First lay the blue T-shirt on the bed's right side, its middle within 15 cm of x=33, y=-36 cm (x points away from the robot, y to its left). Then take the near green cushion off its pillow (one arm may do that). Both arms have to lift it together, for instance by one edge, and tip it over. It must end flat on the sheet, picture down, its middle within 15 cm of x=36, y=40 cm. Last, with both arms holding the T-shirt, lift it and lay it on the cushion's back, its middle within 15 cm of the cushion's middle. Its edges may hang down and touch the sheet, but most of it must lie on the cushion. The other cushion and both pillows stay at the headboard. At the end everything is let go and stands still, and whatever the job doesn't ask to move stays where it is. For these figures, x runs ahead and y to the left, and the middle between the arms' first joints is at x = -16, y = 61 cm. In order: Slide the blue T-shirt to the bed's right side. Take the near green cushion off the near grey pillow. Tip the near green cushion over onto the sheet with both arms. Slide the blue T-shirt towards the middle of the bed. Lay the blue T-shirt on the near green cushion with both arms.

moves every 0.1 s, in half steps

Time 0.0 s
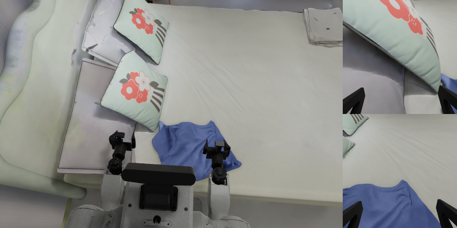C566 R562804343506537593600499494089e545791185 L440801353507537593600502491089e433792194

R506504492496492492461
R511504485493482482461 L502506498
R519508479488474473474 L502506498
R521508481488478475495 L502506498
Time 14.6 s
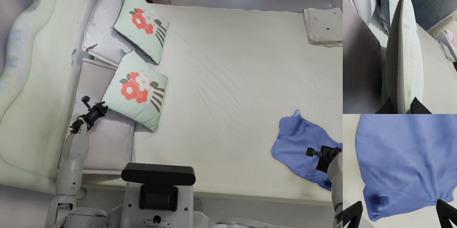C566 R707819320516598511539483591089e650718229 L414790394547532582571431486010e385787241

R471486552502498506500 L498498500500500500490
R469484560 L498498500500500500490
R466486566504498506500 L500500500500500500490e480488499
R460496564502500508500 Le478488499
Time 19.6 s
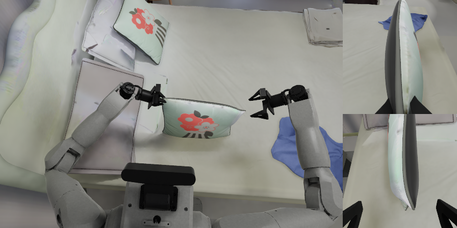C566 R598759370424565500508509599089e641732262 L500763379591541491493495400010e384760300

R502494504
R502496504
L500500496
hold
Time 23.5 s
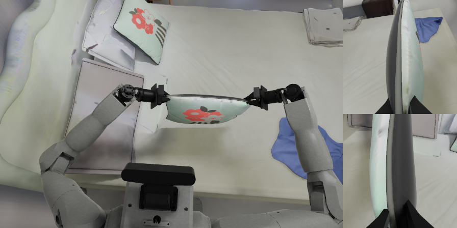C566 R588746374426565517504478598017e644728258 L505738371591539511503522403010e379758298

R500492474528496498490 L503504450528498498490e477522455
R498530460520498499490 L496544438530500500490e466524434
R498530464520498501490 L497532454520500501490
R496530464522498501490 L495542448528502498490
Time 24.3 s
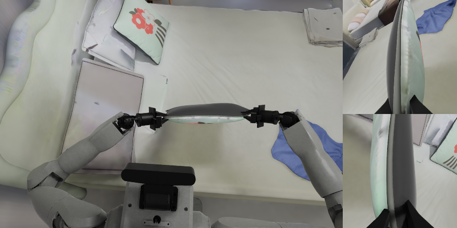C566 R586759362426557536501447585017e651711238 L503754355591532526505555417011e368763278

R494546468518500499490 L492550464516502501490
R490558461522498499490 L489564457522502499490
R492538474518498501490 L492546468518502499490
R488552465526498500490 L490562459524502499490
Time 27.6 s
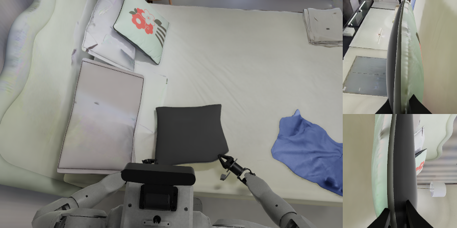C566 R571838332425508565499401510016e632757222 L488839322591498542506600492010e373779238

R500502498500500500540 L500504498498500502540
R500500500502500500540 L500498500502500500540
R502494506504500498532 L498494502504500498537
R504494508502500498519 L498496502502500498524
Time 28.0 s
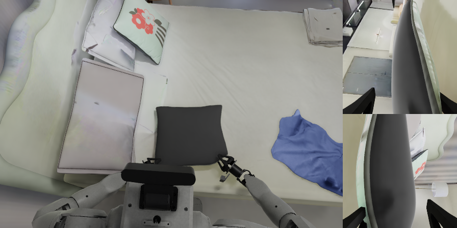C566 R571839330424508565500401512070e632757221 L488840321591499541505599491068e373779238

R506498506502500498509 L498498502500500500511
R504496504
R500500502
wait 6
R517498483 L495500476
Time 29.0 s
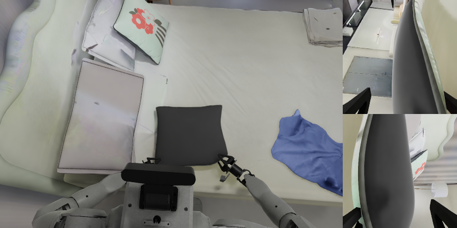C566 R571839330424508565500401511074e633756221 L488840321591499541505599491074e373778238

R534496466 L487500455
R571492446494506498476 L484488431496500508500
R598492428488510495476 L483476417495502518500
R618476429477520489487e560380462 L505428454492506527500
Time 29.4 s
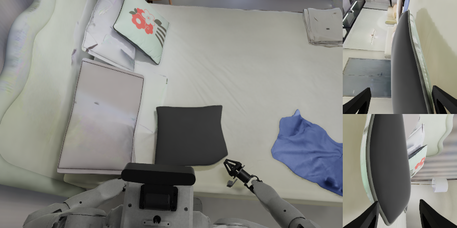C566 R580836323427509567500401513048e637749218 L487838311591505541499599489074e367773233

R623462437469528484500e569346480 L526394498490506533500
R627444442463534484500e575310510 L548364533494506532500
R640438430455538483500e577268548 L555366545498506530500
R619450447463530484500e561306553 L540416526497504518500
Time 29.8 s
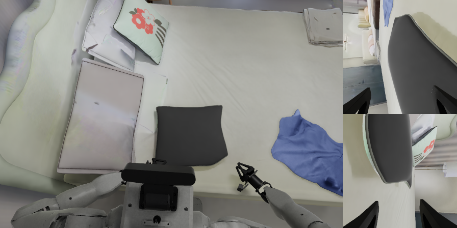C566 R596831316437521575498403525049e646730216 L494819312588532536473594482074e359765238

R645452447457536480500e553288579 L553452521495504520476
R618464455465530482500e538330570 L547490513493502524476
R642464454459536480500e529316590 L575472522493504524487e564560538
R612474459465528484500e520356575 L567460522497504518500
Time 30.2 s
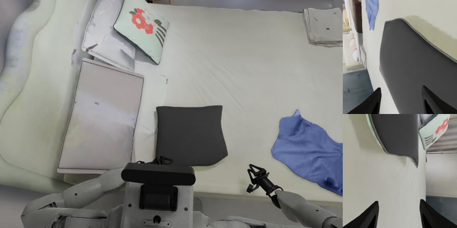C566 R611826312449534579497408538049e651710222 L502815314582549531456587478049e365771244

R633488452461530482500e513366577 L576468528497504518500
R600494466471522486500e505404558 L567476522497504516500
R618498467471524484500e501416552 L573482520495504518500
R575498480481514489500 L569480520497502514500
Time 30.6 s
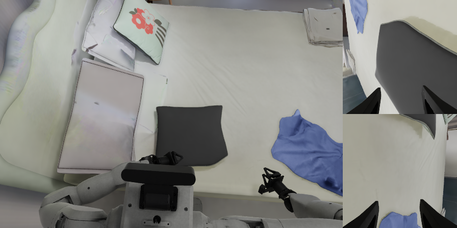C566 R633825305467555577497418557049e653692233 L516811318573563526441577476049e380781254

R579502479481514491500 L579482519497502516500
R554504491488512497500 L571484518497502514500
R577506479482516493500 L575488520495502516500
R559502487488510495500 L571484518497502514500
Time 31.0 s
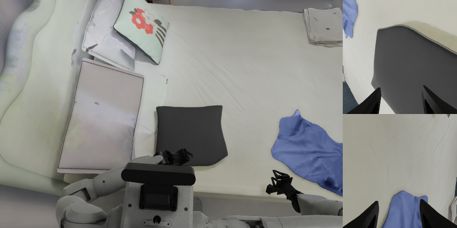C566 R645826302477564573500425566049e653687236 L529810320564573522432568474049e396788264

R585502485485516491500 L577486518497502518500
R557504489490510495500 L573488514497504516500
R579508481484516493500 L579488513495504518500
R555506485488510495500 L573486512497502516500
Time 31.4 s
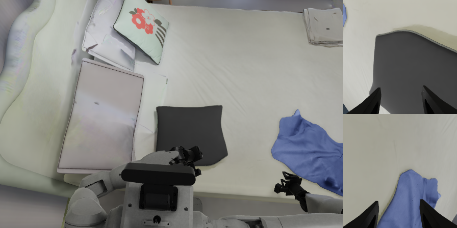C566 R658828300487571569504431572049e652684237 L542810322554582518422557473049e414791274

R583508483483516491500 L587494511497502514500
R557506489488510495500 L573498508498502506500
R581508483484516493500 L581508507496502508500
R555504489490510497500 L562506506498500508500
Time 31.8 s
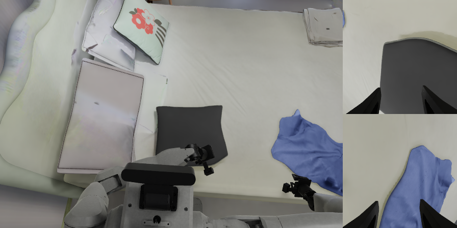C566 R672829297496578562508438578049e652683238 L556811323548587515418550473049e430791280

R581508485486516493500 L578526505499500510500e591498513
R611514479477522489500 L602532504498502508500
R633520476471530488500 L598538498496502508500
R639522478473530486500 L580526495496502506500
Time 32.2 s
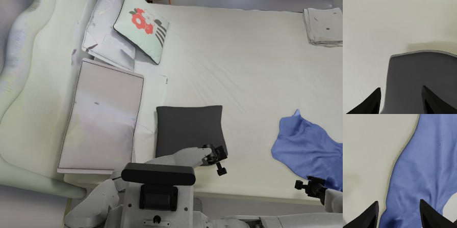C566 R694831294511587548517451586049e652686237 L572818323542590513414544473049e447791282

R631530474471532486500 L542506498
R622538469469532486500 L512500505
R577528475481522491500 L498502506
R551530479486518495500 L498502504
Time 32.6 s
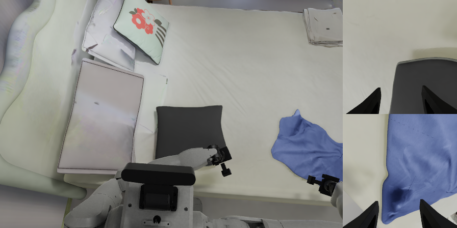C566 R715835292525593528529465589049e653699231 L576819322542590512414544473049e452790283

R547532473482520495500 L498500504e495494512
R551528489488520493500 L498500504e493494514
R547530485488518493500 L498500506
R531526490492516496500 L500502500
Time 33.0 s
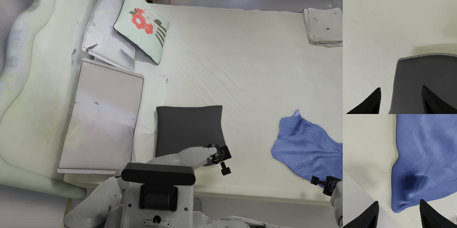C566 R724840287532594514536474589049e651714223 L575818324542590513414544473049e451789284

R526534498498512500500
R520532505
R522536507
R516536505
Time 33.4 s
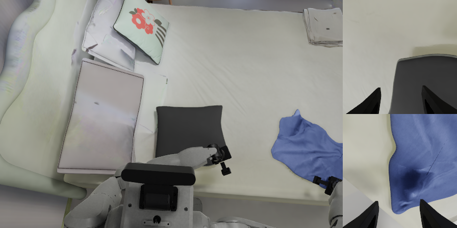C566 R730845287534593512539474588049e647728222 L576818324542590513414544473049e451789285

R514540503
R510540503 Le493494512
R502526506 Le493494512
R496512506 L496498504
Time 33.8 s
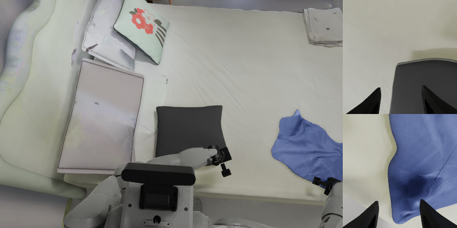C566 R732851287533593513540473588049e644738225 L576819322542590512414543473049e450789286

R496504504 L498498506
hold
hold
hold
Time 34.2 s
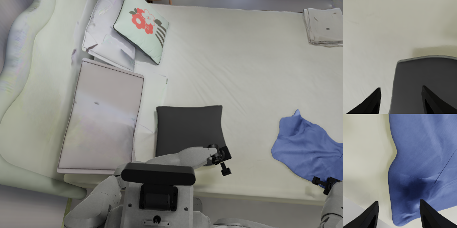C566 R732851287533594513540474588049e643738225 L576818323542590513414544473049e450788286

hold
hold
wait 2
R500506500
R502512498
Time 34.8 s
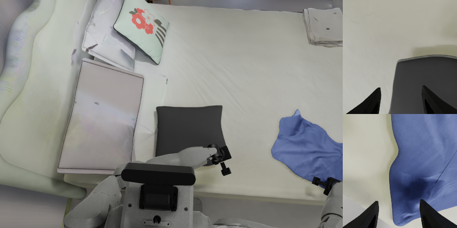C566 R733851287533593513540474588049e643739225 L576818323542590513414544473049e450788286

R502510500
R496514502
R498518498
R500514500
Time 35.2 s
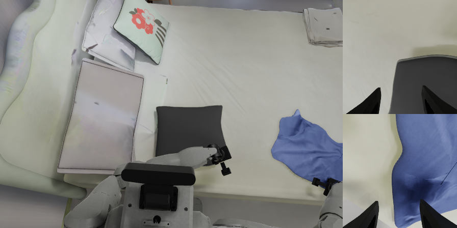C566 R733853286533594512540475588049e642741226 L576818323542590513414544473049e450788286

R498512502
R498510504
R498512504
R498514502
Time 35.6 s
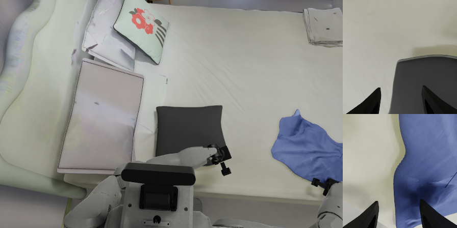C566 R733855286533594512540475588049e641743227 L576818323542590513414544473049e450788286

R496514502
R496514502
R498514504
R498512504
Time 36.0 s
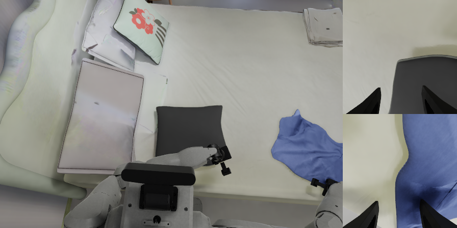C566 R733857286533594512540475588050e640745229 L576818323542590513414544473049e450788286

R496516504
R494518504
R500500500
R500500500500500500500
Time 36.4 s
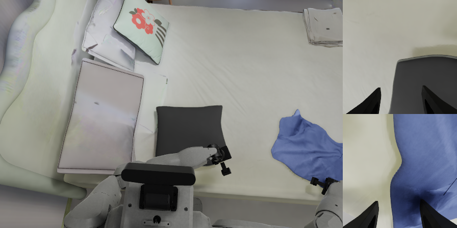C566 R733856287532594513540474588050e640745229 L576818323542590513414544473049e450788286

hold
R500496502
R500500504500500500484
R500504502500500500484
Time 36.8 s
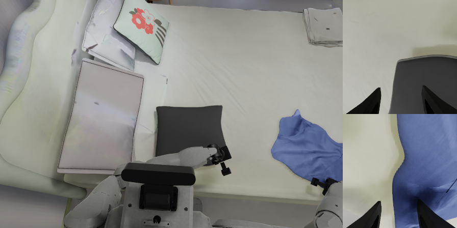C566 R733856286532594512541475588043e640745229 L576818323542590513414544473049e450788286

R498504504502500500475
R498506502500500500486
R498508500500500500475
R496510502500500500483
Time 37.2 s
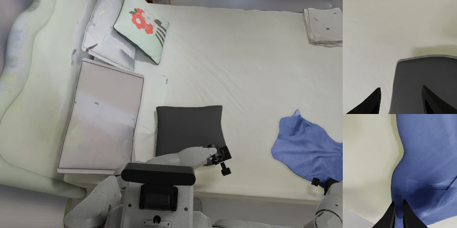C566 R734856286533594512541475588009e640745230 L576818323542590513414544473049e450788286

R494508500500500500492
R494508500500500500492
R496506500500500502492
R496506500
R496506500
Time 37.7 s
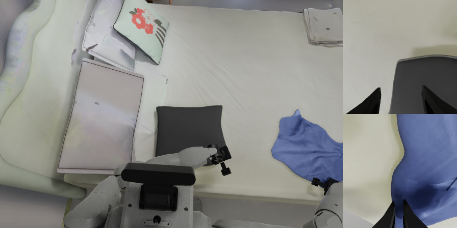C566 R734857286532594512541475588009e640746230 L576818323542590513414544473049e450788286

R496506500
R496504500
R496504500
R496504498
R498504498
R492498506500490500492
R489494515500482500492
R480484531502468500492
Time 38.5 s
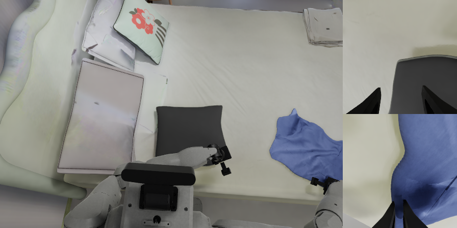C566 R732856289532593515534474590009e640745229 L576818323542590513414544473049e450788286

R478478533500458502492
R476476535498450502492 L508510496
R482472535498450500492 L518522491
R484472541500452498492 L531544484
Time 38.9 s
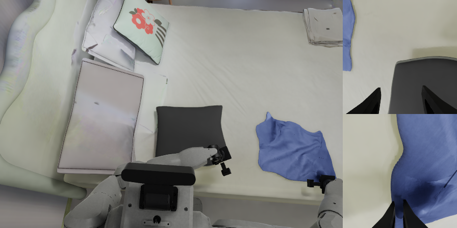C566 R726855295524594524502475597009e643740228 L577822324541590513414544473049e451788286

R484474541500452498492 L545552477
R484480541500452498492 L550560469e537500490
R483480547502452500492 L550562469e539498490
R485480547502454500492 L549562477502500500500
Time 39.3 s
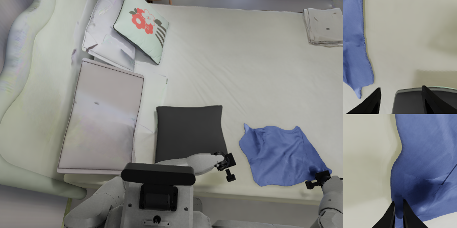C566 R720854302516594530472475593009e643739230 L585833318541590513414543474049e457789283

R485482545500454500492 L551558481
R486484543500456500492 L551556477
R484486543502458500492 L550558471
R484492537502466500492 L540548472
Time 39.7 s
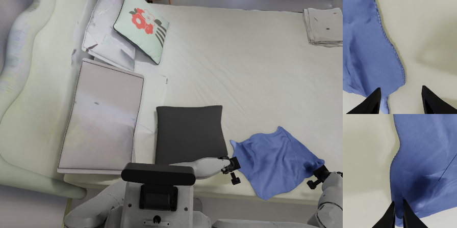C566 R716852310505594534441475577009e643740235 L595846315542590514414544473049e467788280

R495492520500484500492e497504516 L523522483e519490511
R499492516500490500492 L518514491e511488517
R505490510502492500492 L510504505
R508492504 L503500514
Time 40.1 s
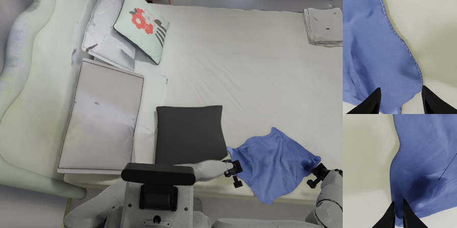C566 R715852313501594535435475571009e642741238 L598850313542590514414544473049e470787280

R506492504
R506494502
R506494500
R506494500
R506494500
R504494500
R504496500
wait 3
R500500500500500500540
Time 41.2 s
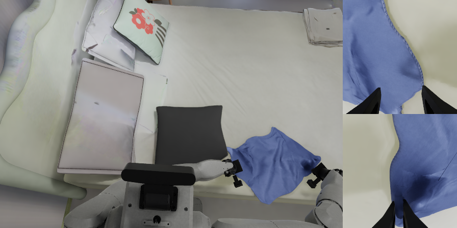C566 R715852313501594535435474571013e642741238 L598849313542590514414544473049e470786281

R500500500500500500540
R500500500500500500534
R500500500500500500513
hold
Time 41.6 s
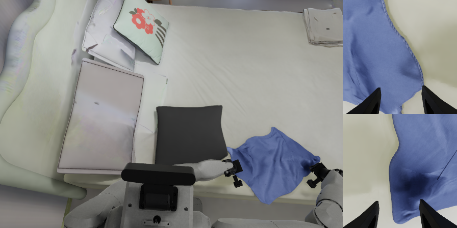C566 R715852313501594535435474571049e642741238 L598849313542590514414544473049e470786281

hold
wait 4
R498506500
R498512498
R500508498
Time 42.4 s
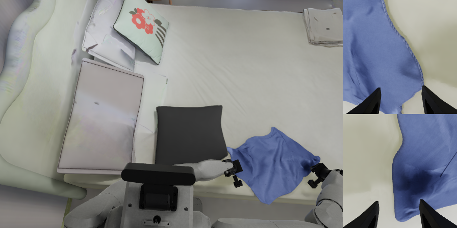C566 R716852312502594535435475572049e642741239 L598849313542590514414544473049e470786281

R494514498
R492518498
R494514500
R496512500
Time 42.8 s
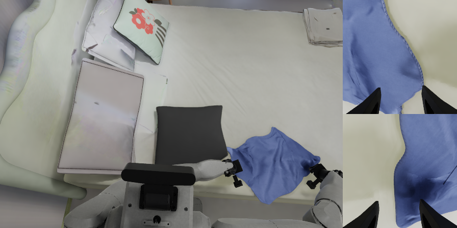C566 R715854312501594534435475572049e641743239 L598849313542590514414544473049e470786281

R498510502
R498512502
R496514502
R494516502
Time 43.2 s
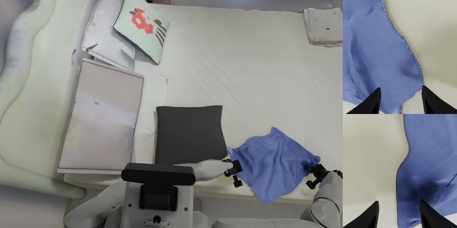C566 R715856312501594534435475572049e640745241 L598849313542590514414544473049e470786281

R494516502
R496514502
R496514502
R496514502
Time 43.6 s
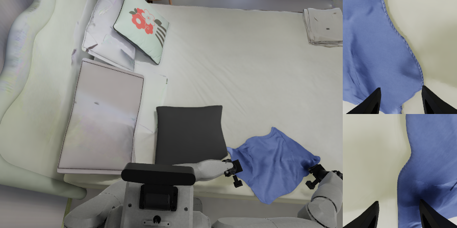C566 R716857312501594535435474572049e639747243 L598849313542590514414544473049e470786281

R500500500
hold
hold
hold
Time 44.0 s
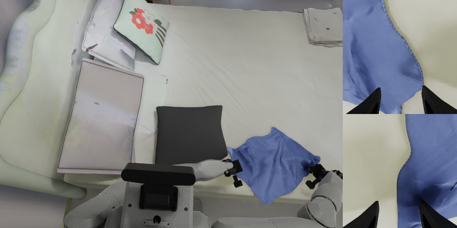C566 R716857312501594534435475572049e638747243 L598849313542590514414544473049e470786281

R500504502500500500485
R500506502500500500485
R500504500500500500476
R498506500500500500485
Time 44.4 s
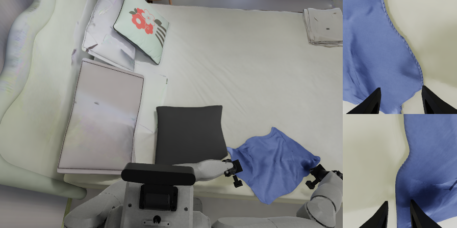C566 R715857312500593536435473571022e638747244 L598849313542590514414544473049e470786281

R498508498500500500474
R500510496498500500483
R500510496498500500491
R498508496498500500491
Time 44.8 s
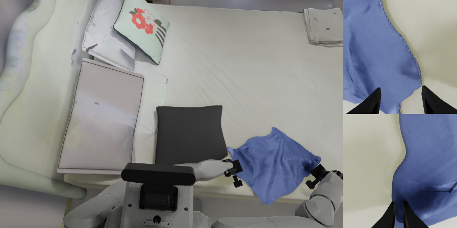C566 R716857313500593536435473571010e637748245 L598849313542590514414544473049e470786281

R496508498498500500491
R498506498
R496506498
R496506496
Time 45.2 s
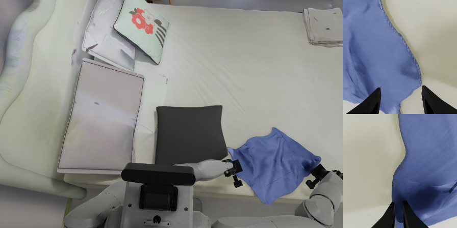C566 R716857313501593536435473571010e637748245 L598849313542590514414544473049e470787280

R498504498
hold
L500506496
L498510494
L498514492
L497514488
L497516488
L497516488
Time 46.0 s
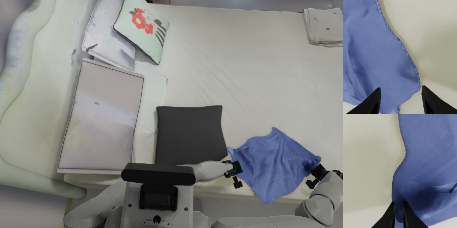C566 R716857313501593535435473571010e637748245 L598850312543589514415545473049e470787280

L498516492e496498506
L498516496e497496510
L496514500
L498510508
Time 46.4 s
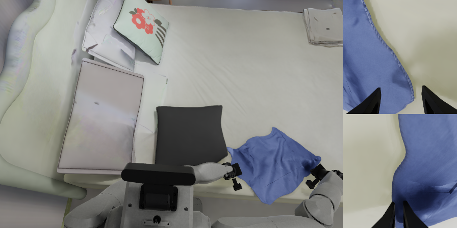C566 R716857313501593535435473572010e637748245 L598854309542590513414544474049e470787280

L498510506
L498512502
L500514500
L500514500
